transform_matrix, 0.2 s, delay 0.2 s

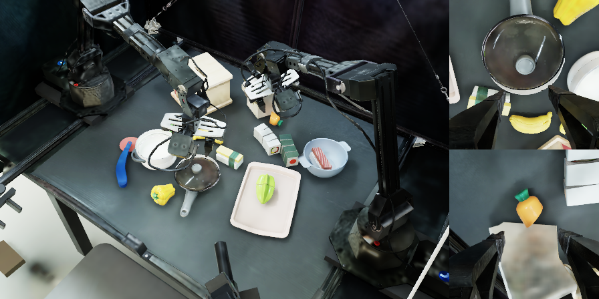R 233 -50 84, 22 -6 -97, -82 53 -21, 55. L -65 5 120, 0 0 -100, -36 93 0, 44. Camera -605 -449 915, 55 37 -75, 57 -82 1
right matrix: -0.527 -0.821 0.217 0.233 -0.847 0.529 -0.057 -0.050 -0.068 -0.214 -0.975 0.084; gripper: 0.055
left matrix: -0.933 -0.359 0.000 -0.065 -0.359 0.933 0.001 0.005 -0.001 0.001 -1.000 0.120; gripper: 0.044

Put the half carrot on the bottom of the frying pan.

right matrix: -0.615 -0.766 0.186 0.233 -0.781 0.625 -0.008 -0.054 -0.110 -0.150 -0.983 0.083; gripper: 0.056
left matrix: -0.934 -0.358 0.000 -0.074 -0.358 0.934 0.005 0.003 -0.002 0.005 -1.000 0.089; gripper: 0.045
